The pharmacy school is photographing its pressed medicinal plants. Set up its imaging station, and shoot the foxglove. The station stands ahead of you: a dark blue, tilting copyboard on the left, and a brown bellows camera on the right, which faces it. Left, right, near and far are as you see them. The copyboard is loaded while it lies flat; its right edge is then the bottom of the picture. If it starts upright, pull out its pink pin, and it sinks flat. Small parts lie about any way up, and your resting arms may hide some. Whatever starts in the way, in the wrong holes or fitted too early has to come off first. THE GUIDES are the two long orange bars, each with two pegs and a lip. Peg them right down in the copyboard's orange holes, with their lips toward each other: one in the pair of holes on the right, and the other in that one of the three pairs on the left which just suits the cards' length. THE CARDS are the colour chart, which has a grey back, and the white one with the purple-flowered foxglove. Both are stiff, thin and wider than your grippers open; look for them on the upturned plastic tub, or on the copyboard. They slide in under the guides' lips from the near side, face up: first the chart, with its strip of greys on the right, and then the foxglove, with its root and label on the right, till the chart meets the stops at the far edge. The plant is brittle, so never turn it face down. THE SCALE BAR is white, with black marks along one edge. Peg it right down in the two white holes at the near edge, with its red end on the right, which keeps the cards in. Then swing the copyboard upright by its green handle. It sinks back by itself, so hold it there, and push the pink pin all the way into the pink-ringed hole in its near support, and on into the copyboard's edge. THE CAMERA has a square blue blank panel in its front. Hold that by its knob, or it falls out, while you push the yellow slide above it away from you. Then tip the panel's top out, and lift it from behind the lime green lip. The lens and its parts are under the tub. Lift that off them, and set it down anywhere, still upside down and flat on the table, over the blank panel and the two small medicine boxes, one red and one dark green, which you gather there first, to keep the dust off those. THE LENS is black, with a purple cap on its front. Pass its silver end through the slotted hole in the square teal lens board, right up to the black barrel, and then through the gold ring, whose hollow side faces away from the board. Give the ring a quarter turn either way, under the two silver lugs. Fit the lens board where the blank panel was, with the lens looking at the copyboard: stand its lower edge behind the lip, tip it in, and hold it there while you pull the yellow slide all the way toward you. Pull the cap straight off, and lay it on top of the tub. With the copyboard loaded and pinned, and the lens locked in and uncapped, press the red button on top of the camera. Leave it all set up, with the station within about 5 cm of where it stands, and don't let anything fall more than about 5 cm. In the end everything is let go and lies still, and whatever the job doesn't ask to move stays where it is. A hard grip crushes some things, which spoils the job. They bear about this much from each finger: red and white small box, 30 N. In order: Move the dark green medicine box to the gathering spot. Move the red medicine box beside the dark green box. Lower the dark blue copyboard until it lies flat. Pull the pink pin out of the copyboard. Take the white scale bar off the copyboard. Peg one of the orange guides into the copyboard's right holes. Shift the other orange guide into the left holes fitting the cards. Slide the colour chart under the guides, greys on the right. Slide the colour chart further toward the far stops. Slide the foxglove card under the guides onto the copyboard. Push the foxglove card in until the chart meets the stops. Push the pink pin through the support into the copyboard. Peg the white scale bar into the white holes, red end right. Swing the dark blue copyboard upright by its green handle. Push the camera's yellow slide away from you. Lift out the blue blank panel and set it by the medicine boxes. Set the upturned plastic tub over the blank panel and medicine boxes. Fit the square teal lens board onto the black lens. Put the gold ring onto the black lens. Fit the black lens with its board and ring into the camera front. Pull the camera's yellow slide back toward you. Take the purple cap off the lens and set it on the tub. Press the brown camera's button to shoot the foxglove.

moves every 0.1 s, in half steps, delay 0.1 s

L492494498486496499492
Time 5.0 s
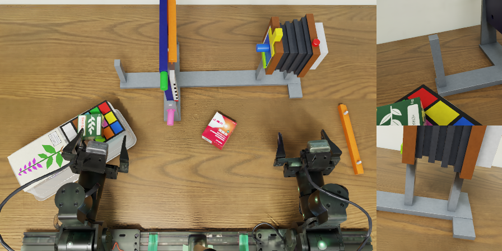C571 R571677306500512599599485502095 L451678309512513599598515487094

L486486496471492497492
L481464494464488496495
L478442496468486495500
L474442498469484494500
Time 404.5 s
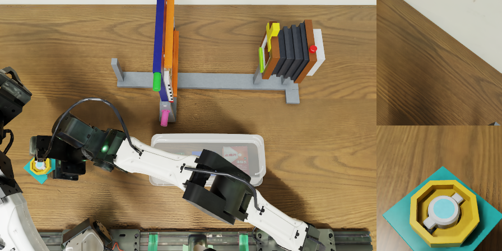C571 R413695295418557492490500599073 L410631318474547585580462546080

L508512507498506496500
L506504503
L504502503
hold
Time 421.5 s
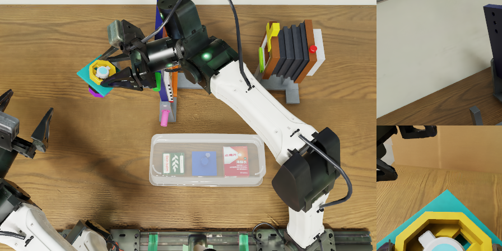C571 R459636327404521482482503598050 L427638313538502592589527462075

R521424475509494513490 L565496495503518496500
R519420476512494514490 L554500496502514495500
R519426481511496512490 L540500499503510496500
R514444488509498509490 L530504505499506494500
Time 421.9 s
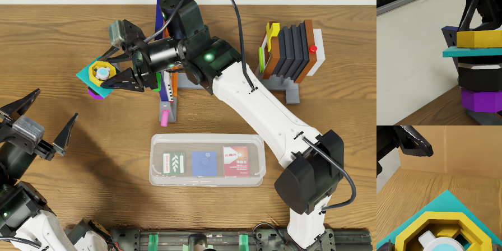C571 R460632324404518480480502598050 L440635310552499585581532451075

R506466499506500506490 L521504509498502492500
R501488506 L516504514499500494500
R499500507 L508504516499496494500
R498502505 L504504516497494495500
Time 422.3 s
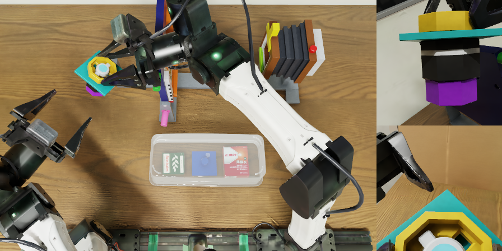C571 R461626323403516479479499598050 L448635309560498580576533444075

R498502505 L500502518500492496500
R497502504 L499502519500490496500
R497504504 L497502520500490496500
R497506504 L492502520500488496500
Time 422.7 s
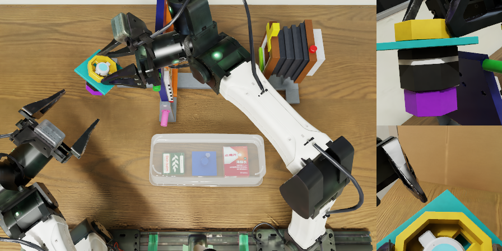C571 R462625323403515479479498598050 L451635308564498577573534441075

R497506504 L486504521497486495500
R497506504 L482504521497484495500
R497506504 L480504522498484496500
R497506504 L480502522500484496500
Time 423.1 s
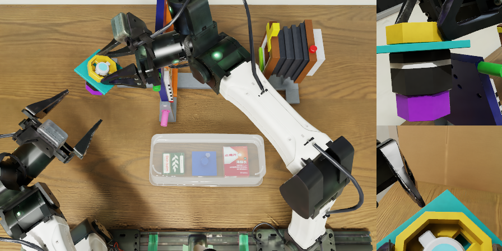C571 R461625323403515479479498598050 L452635308564498576573534440075

R497506504 L480502522500484496500
R497506504 L481502519498486496500
R497506504 L483504516497488495500
R497508504 L487504514498490496500
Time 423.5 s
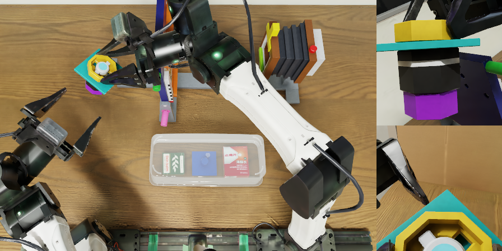C571 R461625323403515480479498598050 L451635310561497579575533443075

R498506501 L493502508
R498508501 L496502505
R498508501
R498508501
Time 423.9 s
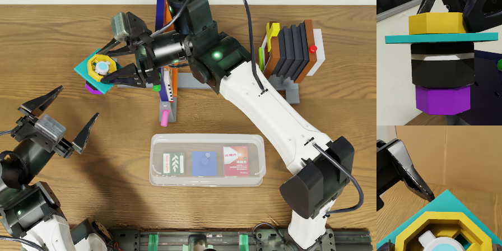C571 R461625323403515480479498598050 L450635311558497581578532446075

R498508501
R498506501
R498506501
hold
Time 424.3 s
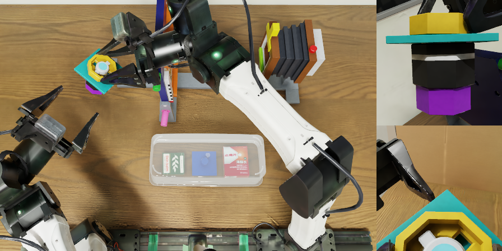C571 R461626323403515480479498598050 L450635311558497581578532446075

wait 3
L500492500
L497484504501502502500
L507484517
L515482528500504500500
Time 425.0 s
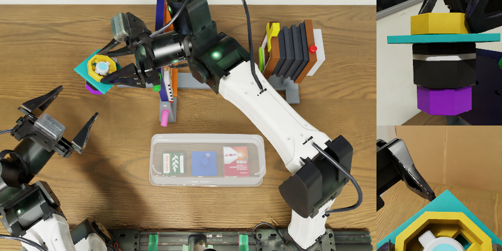C571 R461626323403515480479498598050 L450636312558497581578531445075

L522480533
L517480536503498501500
L517480536504496503500
L514478535505494502500
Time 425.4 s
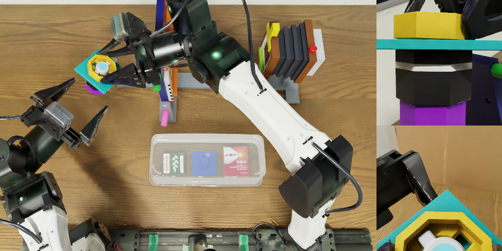C571 R461626323403515480479498598050 L455637316563499578575526440075

L509476529506494503500
L504474525509492504500
L504472520509494504500
L507472517509494504500
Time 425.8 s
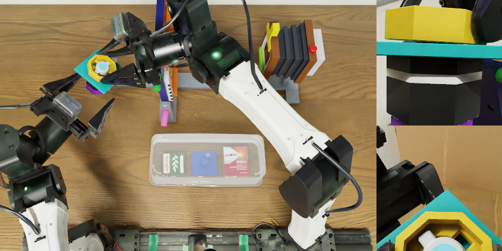C571 R461626323403515480479498598050 L457638320563499578576524439075

L507470517509494504500
L505468518510494506500
L503468519510496506500
L501468515510496506500
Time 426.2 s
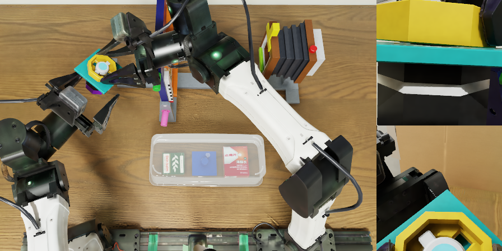C571 R461626323403515480479498598050 L459639323562500578576522439075

L500470509510496506500
L498468505512496505500
L497468504512498505500
L499470503510498506500
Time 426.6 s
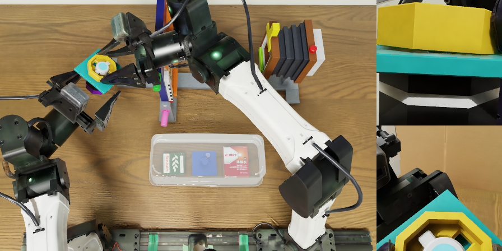C571 R461626323403515480479498598050 L459638324561500579577523440075

L499474503509498504500
L498478501507498505500
L498488501505498504500
L500490500
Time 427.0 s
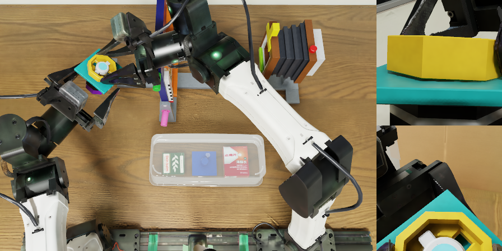C571 R461626323403515480479498598050 L459636325561498579577526441075

hold
hold
hold
L500496496
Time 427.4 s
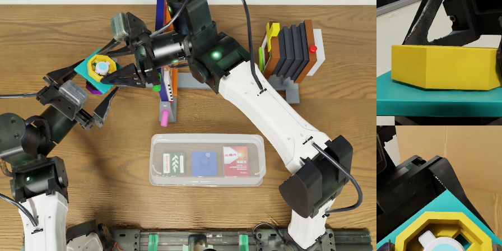C571 R461626323403515480479498598050 L459635325561498580577527442075

L498492492
L499492494502500499461
L500494496502500499461
L498498496499500498481
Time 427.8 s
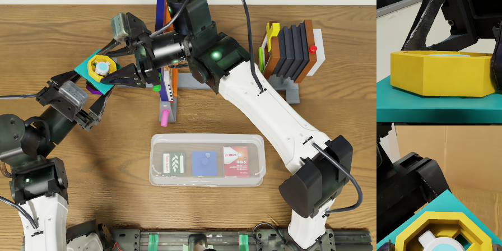C571 R461626323403516480479498598050 L459634324561498580577528442052

L496498497499500498489
L496498497500500500489
L497498499500500500489
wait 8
R500500500500500500525
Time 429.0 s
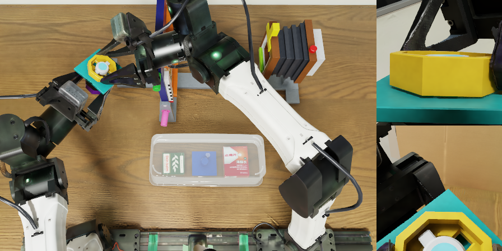C571 R461626323403515480479498598050 L459634324561498580577527442048

R500500500500500500525
R500500500500500500516
hold
hold
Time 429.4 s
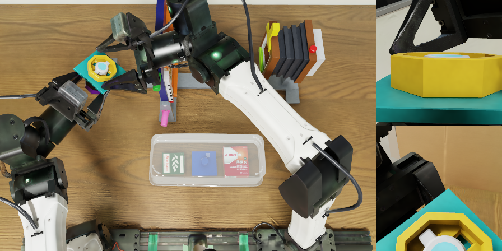C571 R461626323403515480479498598073 L459634324560498580577527442048

hold
R528496506
R556492511
R582492518499506498500
R597482516502512499500
R578466502508510502500
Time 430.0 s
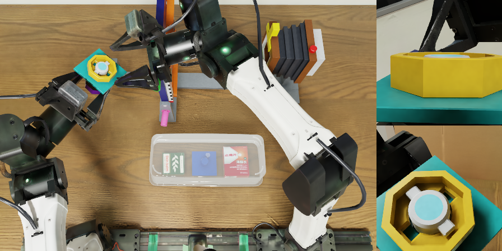C571 R468630327403518482482504598073 L459634324561498580577528442048

R573466497507520501500
R575478501504530498500
R580490514499542494500
R581494525495550491500
